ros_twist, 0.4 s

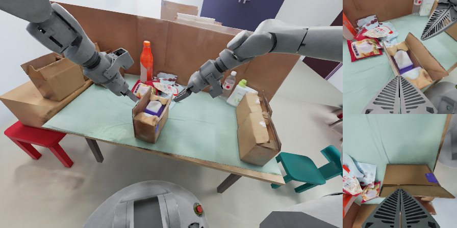R 544 -176 198, 27 50 -82, -87 49 1, 0. L 534 15 215, 31 -44 -84, -82 -57 0, 0. Base. Head -15 45. Camera 45 11 603, 68 -24 -69, -22 -97 12

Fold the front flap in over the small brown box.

right_twist: {linear: {x: -0.018, y: -0.006, z: -0.073}, angular: {x: -0.01, y: 0.03, z: 0.00}}
right_gripper: {position: 0.000}
left_twist: {linear: {x: 0.022, y: 0.020, z: -0.001}, angular: {x: -0.03, y: -0.03, z: -0.23}}
left_gripper: {position: 0.000}
cmd_vel: {linear: {x: 0.000, y: 0.000}, angular: {z: 0.000}}
head: {pan: 0.00, tilt: 0.00}
